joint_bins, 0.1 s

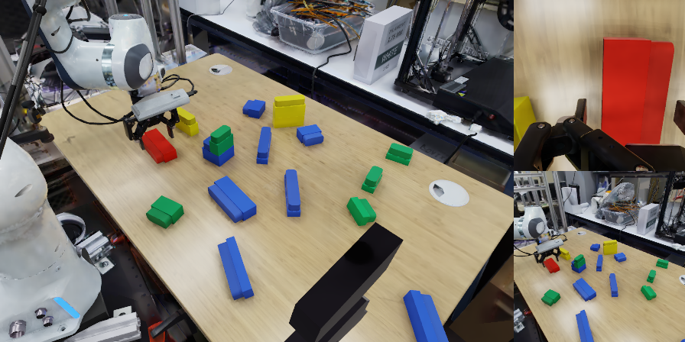R joints 19 10 24 -148 -11 158 -42, 312 315 32, 0 0 -100, -100 -8 0, 83. Camera 138 -487 624, 40 62 -68, 84 -54 0

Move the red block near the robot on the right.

128 129 127 128 127 129 129 243
